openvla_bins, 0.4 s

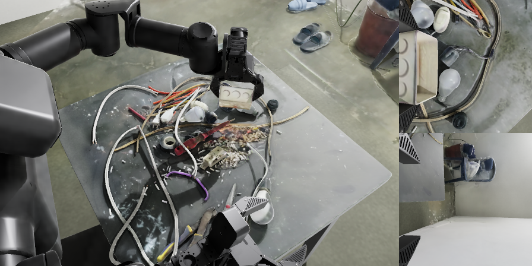R 182 181 710, 80 -22 56, 54 67 -51, 108. L 113 -110 1104, 1 49 87, 99 11 -7, 102. Camera 897, 1 -63 -78

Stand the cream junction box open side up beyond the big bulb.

128 128 128 128 128 128 255 128 128 128 128 128 128 147
